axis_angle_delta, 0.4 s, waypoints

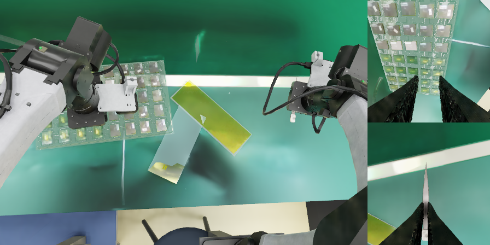R 359 -376 71, 32 -9 -94, -22 -97 2, 8. L 322 109 103, 7 -4 -100, -99 -12 -6, 35. Camera 131 -2 712, 26 -13 -96, -4 -99 12

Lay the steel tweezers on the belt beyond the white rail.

right position: 6.9 2.2 1.2; rotation: 0.16 0.11 0.98 4.0; gripper: 0.0
left rotation: 0.16 0.11 0.98 0.1; gripper: 3.4
